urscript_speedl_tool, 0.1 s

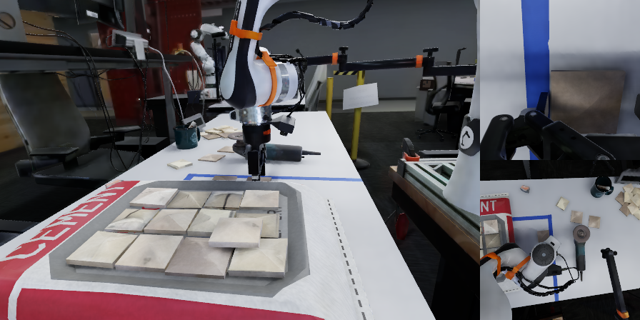R 37 301 718, 2 100 -3, -22 -3 -98, 89. Camera 310, -2 31 95, 100 6 0

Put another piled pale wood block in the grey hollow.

speedl(in_tool([0.004, 0.003, -0.002, 0.00, 0.01, 0.02]), a=5)
rq_move(0)
